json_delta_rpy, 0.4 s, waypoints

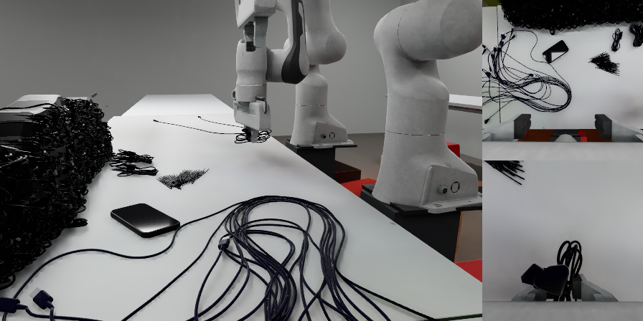R 254 -106 63, 0 -1 -100, 20 -98 1, 17. L 329 310 307, 0 3 -100, -2 -100 -3, 78. Camera 468 1012 261, -16 -96 -23, -99 16 0

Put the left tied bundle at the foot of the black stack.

{"right": {"position": {"x": 136.7, "y": -39.2, "z": -0.3}, "rotation": {"roll": 0.2, "pitch": -0.1, "yaw": -2.2}, "grip": 0.19}}
